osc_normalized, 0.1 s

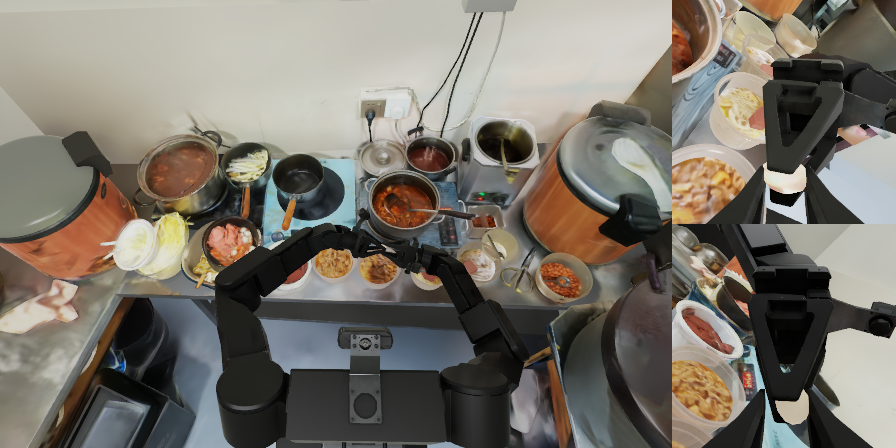R 475 -85 210, 20 97 13, 65 -23 72, 26. L 475 -74 213, -5 -94 -35, -77 -18 61, 24. Camera -86 38 1331, 50 2 -87, 2 -100 -1

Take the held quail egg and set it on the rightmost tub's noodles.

[-0.005, 0.002, -0.002, 0.000, 0.000, 0.000, 0.67, 0.000, 0.000, 0.000, 0.000, 0.000, 0.000, 0.58]
